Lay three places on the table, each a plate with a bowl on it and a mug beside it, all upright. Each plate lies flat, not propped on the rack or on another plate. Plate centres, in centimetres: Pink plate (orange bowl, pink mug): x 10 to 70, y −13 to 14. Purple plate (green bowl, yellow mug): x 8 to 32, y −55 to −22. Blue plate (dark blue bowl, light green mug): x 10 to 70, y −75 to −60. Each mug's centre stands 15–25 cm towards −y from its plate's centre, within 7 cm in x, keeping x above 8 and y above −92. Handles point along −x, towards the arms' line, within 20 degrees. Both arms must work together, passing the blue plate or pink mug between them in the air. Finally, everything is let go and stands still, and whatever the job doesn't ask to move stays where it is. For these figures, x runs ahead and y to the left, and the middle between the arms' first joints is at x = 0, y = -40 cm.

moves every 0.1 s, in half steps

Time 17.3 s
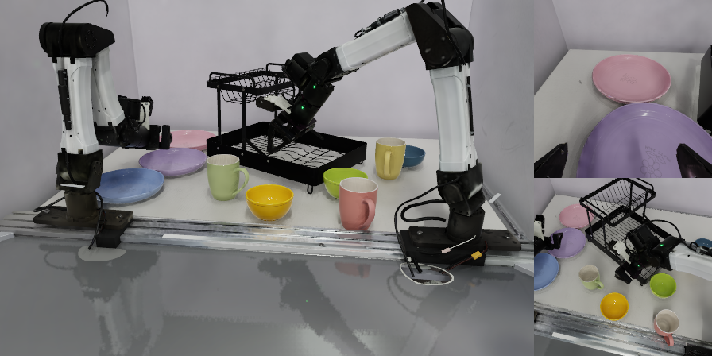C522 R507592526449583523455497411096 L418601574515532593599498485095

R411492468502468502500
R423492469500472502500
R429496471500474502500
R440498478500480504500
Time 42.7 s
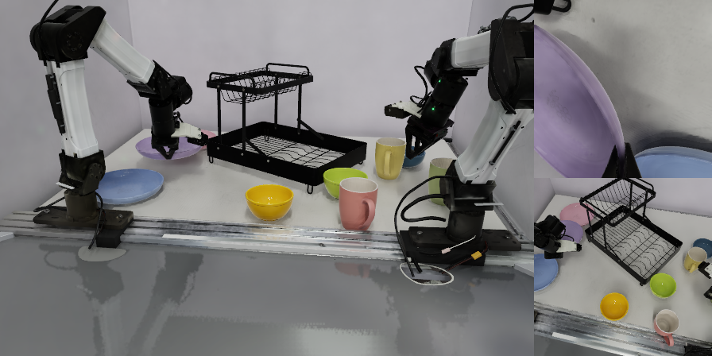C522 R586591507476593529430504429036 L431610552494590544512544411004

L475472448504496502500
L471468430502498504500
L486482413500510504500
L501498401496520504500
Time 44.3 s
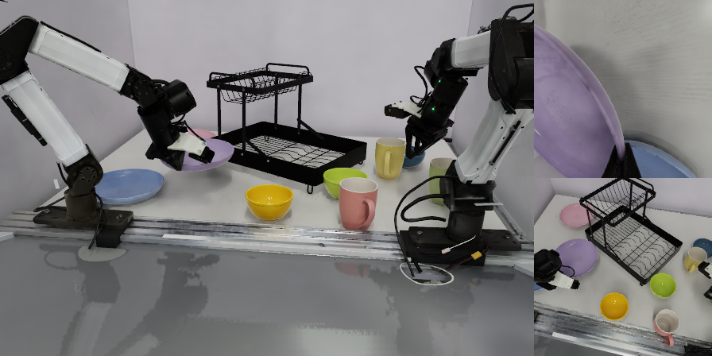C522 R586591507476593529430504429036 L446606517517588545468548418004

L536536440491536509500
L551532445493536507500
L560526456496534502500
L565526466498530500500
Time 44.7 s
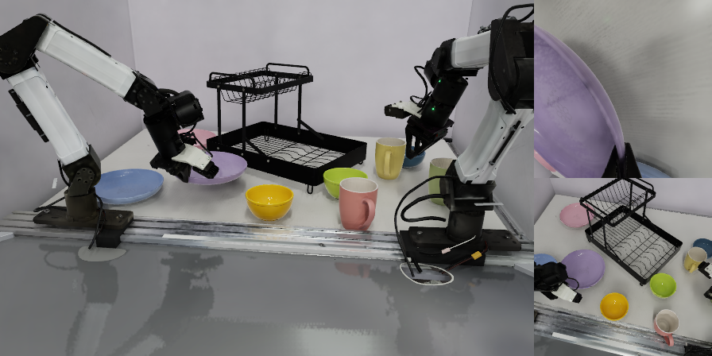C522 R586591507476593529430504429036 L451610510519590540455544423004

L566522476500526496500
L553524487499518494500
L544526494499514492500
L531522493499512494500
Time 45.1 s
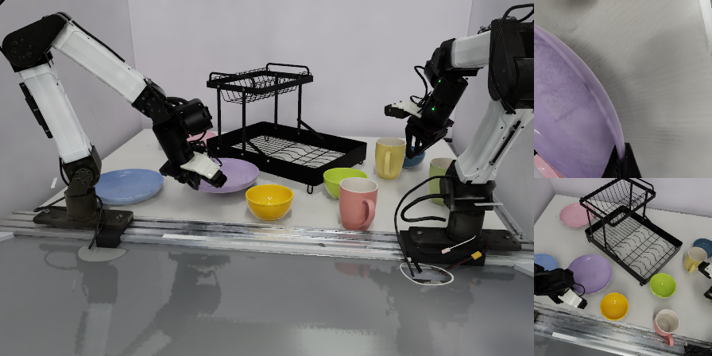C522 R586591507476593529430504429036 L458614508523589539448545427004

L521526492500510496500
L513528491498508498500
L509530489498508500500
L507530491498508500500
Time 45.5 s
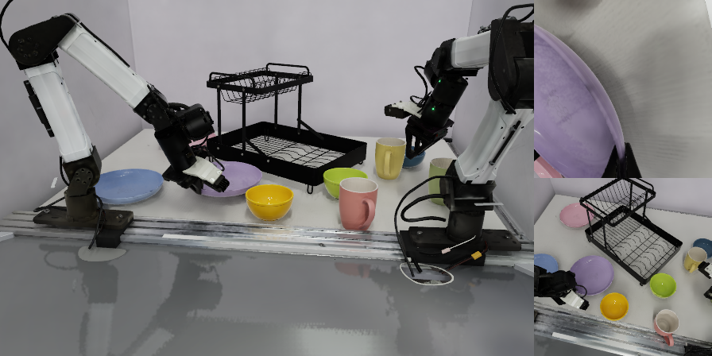C522 R586591507476593529430504429036 L459616508525589539448546428004

L507524491498508500500
L507522491498508500500
L507522491498506500500
L507522491496506500500
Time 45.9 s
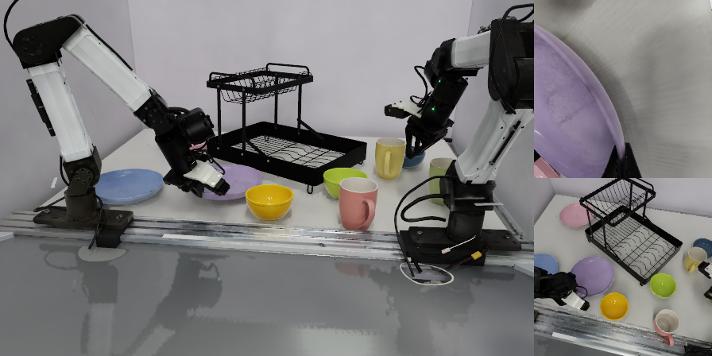C522 R586591507476593529430504429036 L459619508525589539448546428004

L505518489496506500500
L505514489496506500500
L503510490496506500500
L503510490496506500500
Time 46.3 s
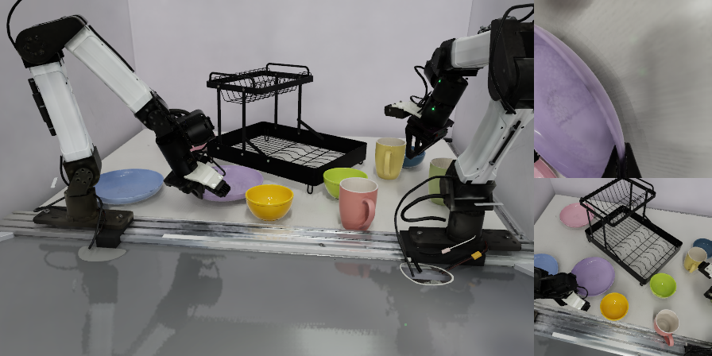C522 R586591507476593529430504429036 L460620508525589539449546428004

L501510490496506502500
L501510490496506502500
L501508492498506502500
L501504494
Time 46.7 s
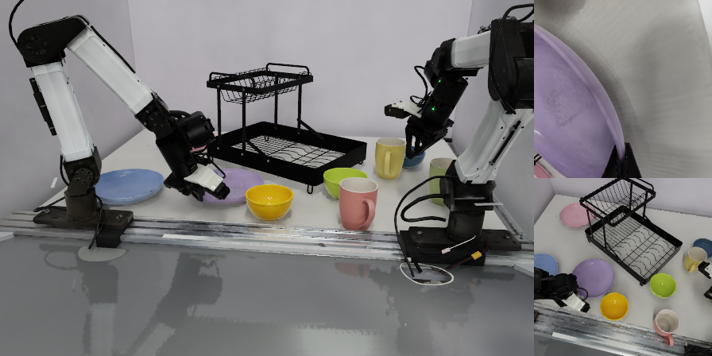C522 R586591507476593529430504429036 L460621507526589537447545428004

hold
hold
hold
hold
L500500502500500500519
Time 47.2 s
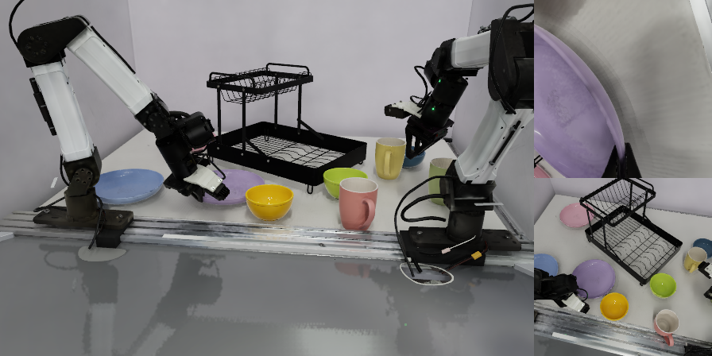C522 R586591507476593529430504429036 L460621506526589537446545429004

L500498502500500500519
L498498500500500500515
L494500499
L487482491
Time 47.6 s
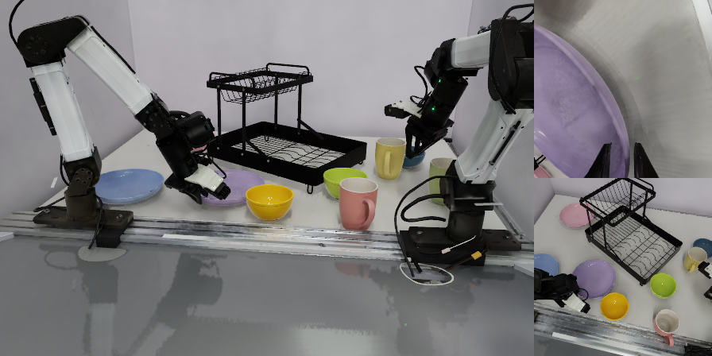C522 R586591507476593529430504429036 L460621506527589537446546429022

L480462484
L475438472
L471422469
L477428472496494504500
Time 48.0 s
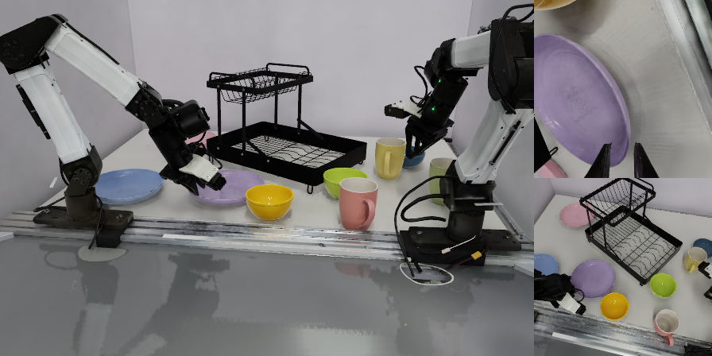C522 R586591507476593529430504429036 L460612503531588537445548432022

L480444478495490507500
L492462481489488509500
L506468479487490507500
L536468478480488502500
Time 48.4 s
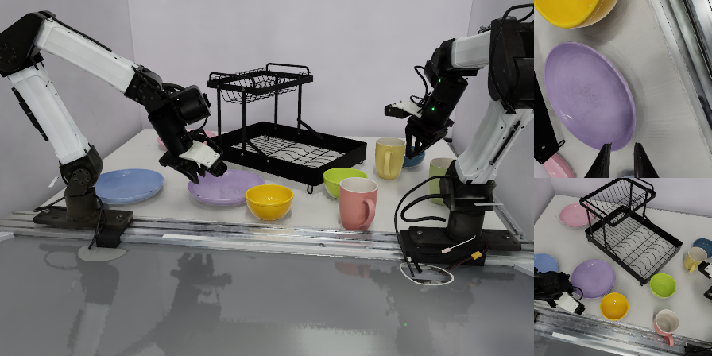C522 R586591507476593529430504429036 L461604500530589535446546429022

L558472474476490498500
L572474471470488497500
L552482475476490498500
L554484473474490497540
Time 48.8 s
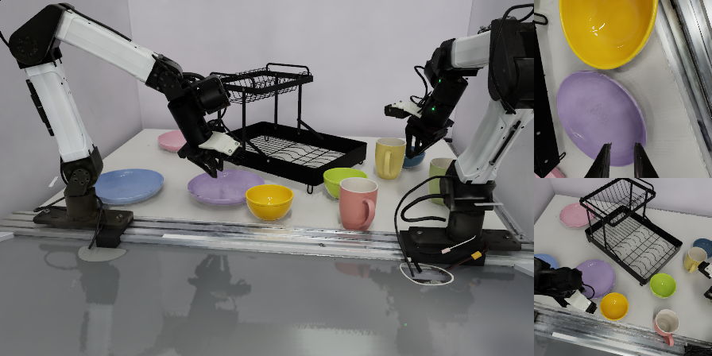C522 R586591507476593529430504429036 L472600498532591528450541424029

L558486472472492497540
L576484471469492495540
L560486476474492497534
L560488476474492497528
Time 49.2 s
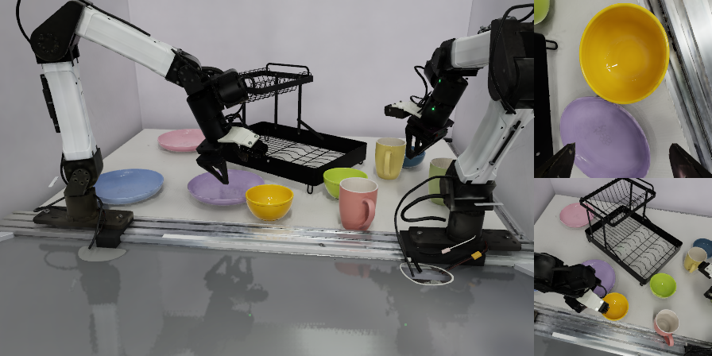C522 R586591507476593529430504429036 L482598496534592521452536420082

L564488474471492495512
L582486474469490493500
L562490478473492495500
L562490476471492495500
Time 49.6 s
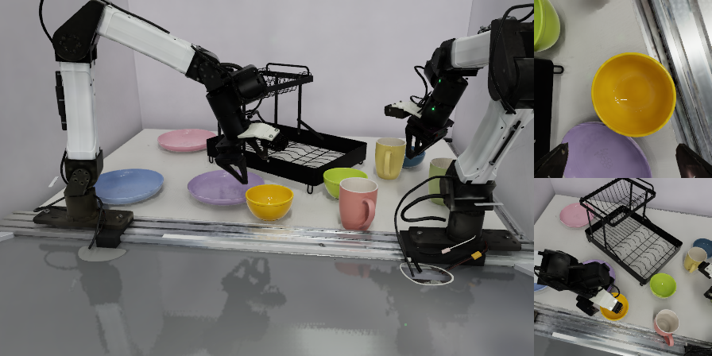C522 R586591507476593529430504429036 L494597494537592512455529415094

L566488476471492493500
L586484474467492491500
L564488478473492495500
L564490476471492495500
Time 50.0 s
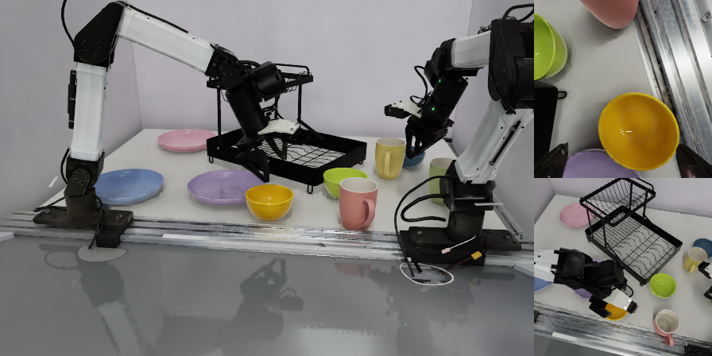C522 R586591507476593529430504429036 L506595491541591504458522412094

L566490476471494493500
L586486474467494491500
L564492478471494495500
L566494476471496493500
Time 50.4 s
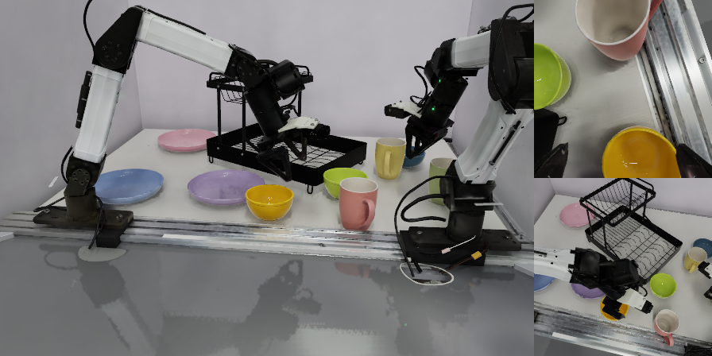C522 R586591507476593529430504429036 L518594489545589495460516410094

L568492475471496493500
L584486474469496489500
L564490478473496493500
L554498477475496494500
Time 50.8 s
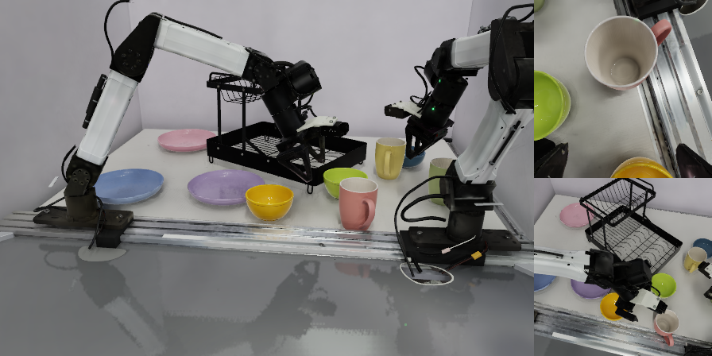C522 R586591507476593529430504429036 L528594487549586488461509408094

L548498477477498494500
L554494479477498492500
L550496479479498492500
L540494482481498494500
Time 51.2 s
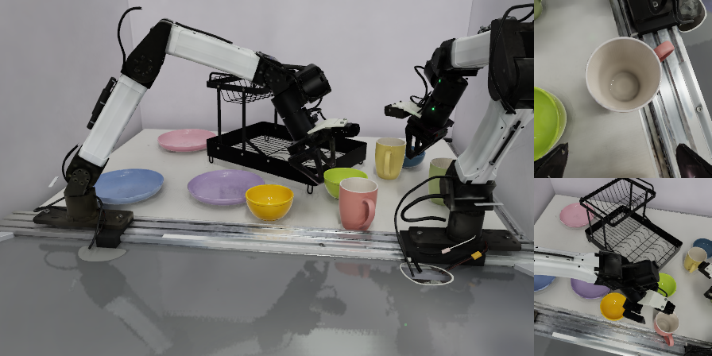C522 R586591507476593529430504429036 L535596486551585483462504407094

L535496483485498493500
L531496485487498495500
L527500485487498495500
L527500483487500495500
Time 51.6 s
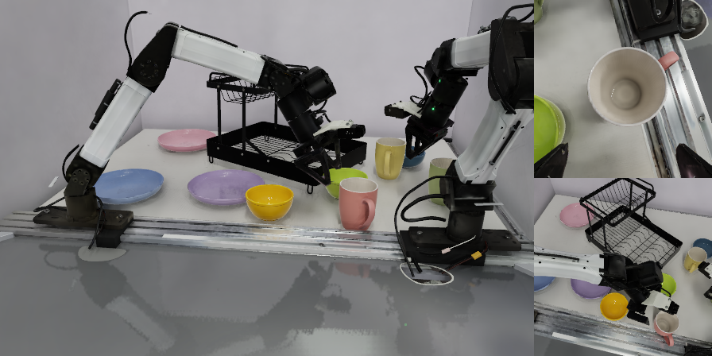C522 R586591507476593529430504429036 L537596486552584482463503407094

L526502481489500495500
L528500479489500495500
L524496482489500495500
L521492484489500495500
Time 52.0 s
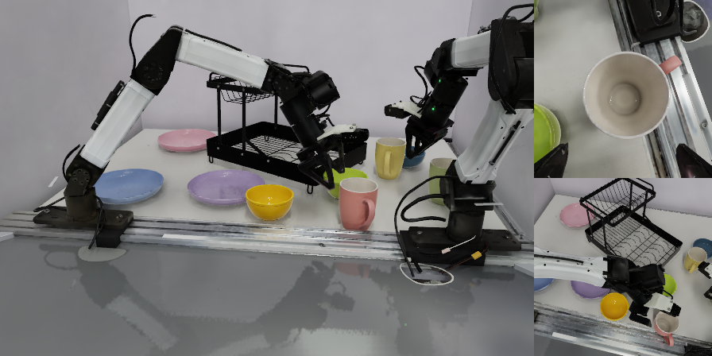C522 R586591507476593529430504429036 L539598485552583481463502407094

L515490487492500497500
L515488489492500497500
L513488489492500497500
L511492489492500497500
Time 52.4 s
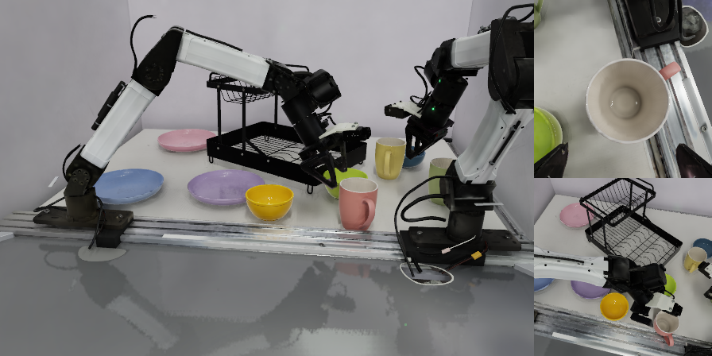C522 R586591507476593529430504429036 L541598485553583481463502407094

L505496489492500499500
L503498492
L503498494
L504498496
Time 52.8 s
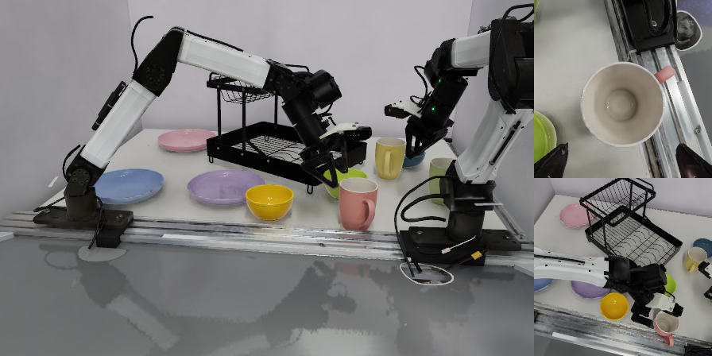C522 R586591507476593529430504429036 L541597483553582478463499407094

L502496500
L502498500
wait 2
L514514499
L527530493
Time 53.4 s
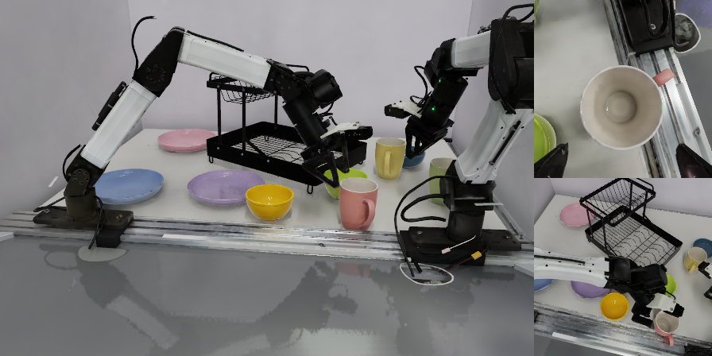C522 R586591507476593529430504429036 L542597483554581478463499407094

L537542488
L537552484
L531544487
L529532493
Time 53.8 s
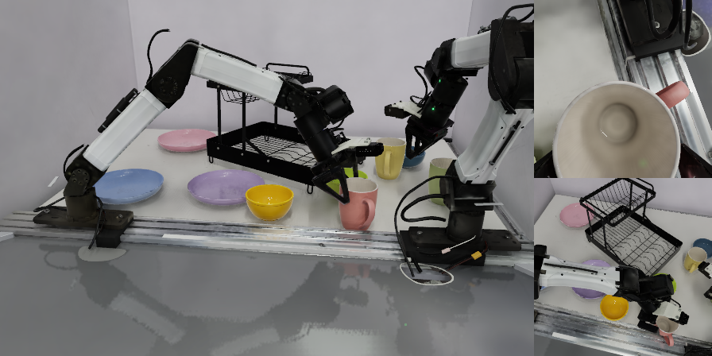C522 R586591507476593529430504429036 L548606480552582476462497408094

L524518500
L520512502504496498500
L513508505504496500500
L507506505504496500500
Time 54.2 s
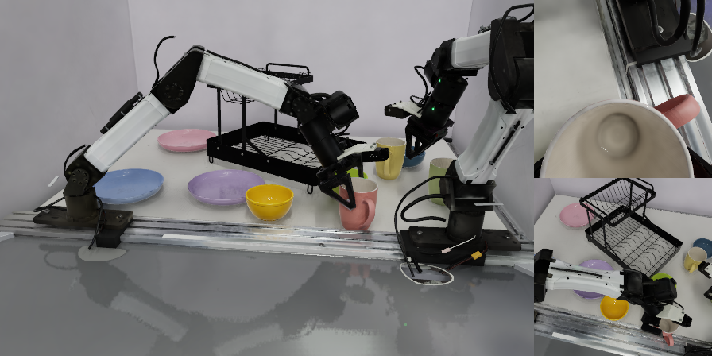C522 R586591507476593529430504429036 L551608479553581476462497408094

L503504506504496502500
L501504508504496502500
L499504508506496501500
L499504508506496501500
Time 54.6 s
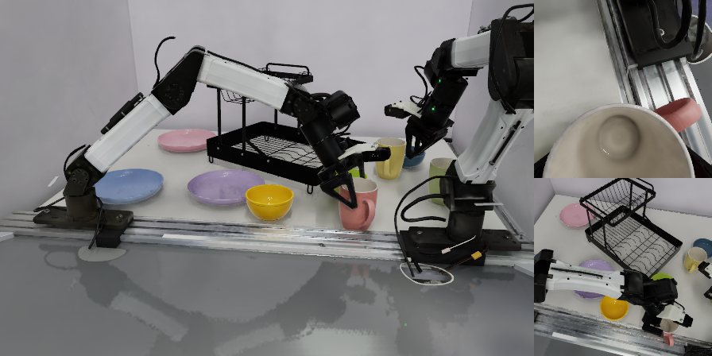C522 R586591507476593529430504429036 L551607479554581476462498407094

L497506506
L496504504
L496504502500500502494
L496504502500500502494
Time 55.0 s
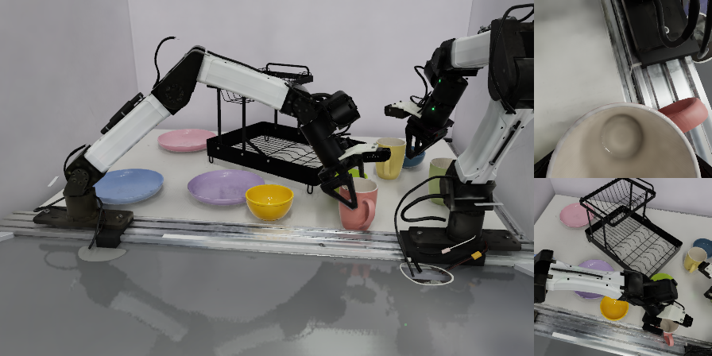C522 R586591507476593529430504429036 L551608480554582479464500407091

L498502500500500500460
L498504500500500502460
L496486500500500502460
L496468500500500502460
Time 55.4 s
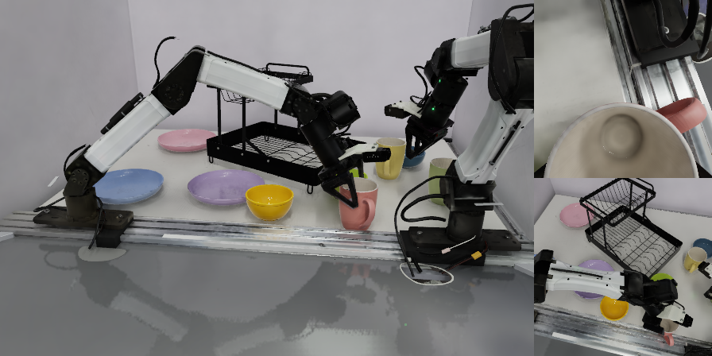C522 R586591507476593529430504429036 L551608479554582479464500407081

L496440500500500502460
L498414500
L504416500
L510424499499502490490
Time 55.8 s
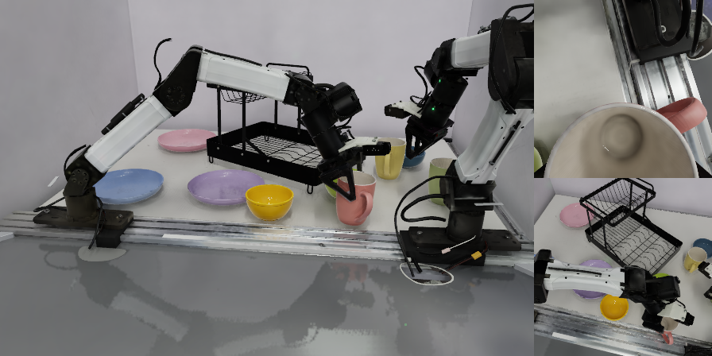C522 R586591507476593529430504429036 L550603480550584480464498407081

L510444497497502490490
L508454497497502490490
L514450497499502488490
L518448498498502484490
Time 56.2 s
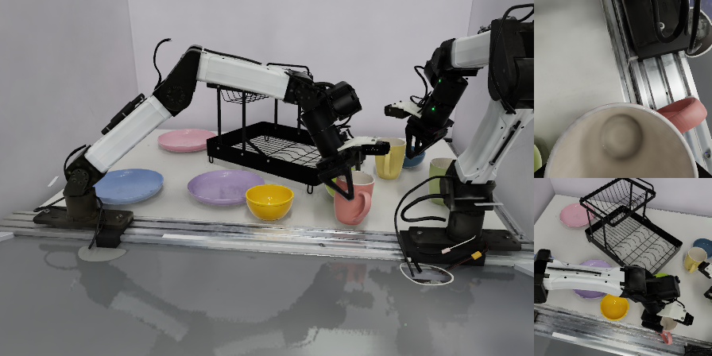C522 R586591507476593529430504429036 L549603480548585480464498407081

L518448498498502484490
L516454498499502486490
L516454496499502486490
L514458497499502488490
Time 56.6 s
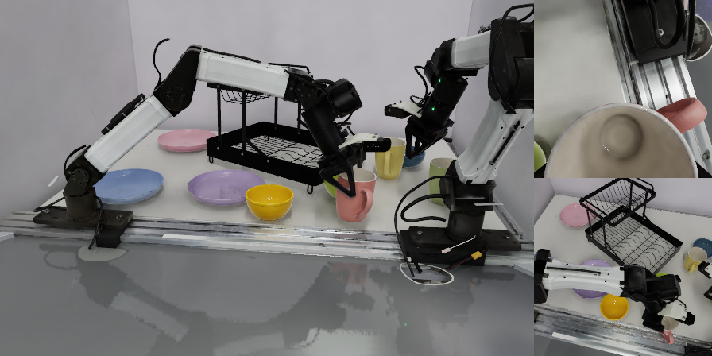C522 R586591507476593529430504429036 L549602480549585480464498407081

L510464497499502490490
L506472497499502492490
L504476498499502494490
L504482498
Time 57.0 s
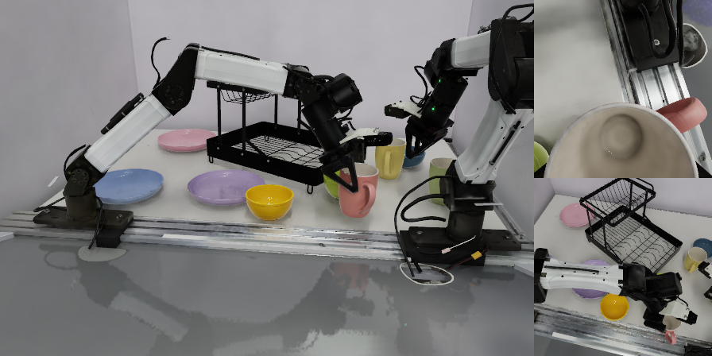C522 R586591507476593529430504429036 L551599479552583479464499407081

L502490500
hold
L500504500
L498506500
L498506500
L498506502
L498506500
L498506500
L498506500
L498504500
L498504500
R488504501498492498500 L481502486500512504490
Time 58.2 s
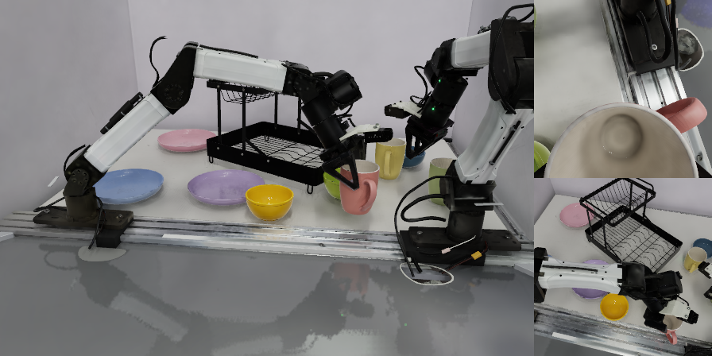C522 R586591507476593529430504429036 L551597479553582478463499407081

R474508500496486496500 L461500474499524506490
R458514502493476493500 L434492462499538506490
R448514505493470491500 L411486454499548508490
R465506509497480492500 L426488463499540508490
